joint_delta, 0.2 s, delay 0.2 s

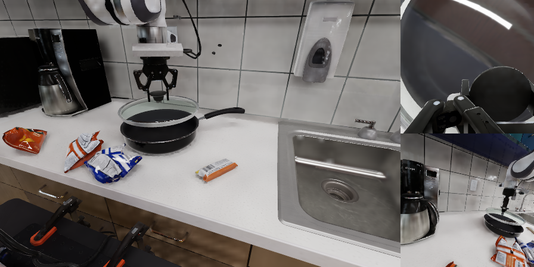R joints 0 12 3 -121 0 133 -35, 568 35 151, -1 0 -100, -59 81 1, 58. Camera 9 -328 361, 83 31 -47, 35 -94 0

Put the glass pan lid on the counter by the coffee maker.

R501485500498498488507459
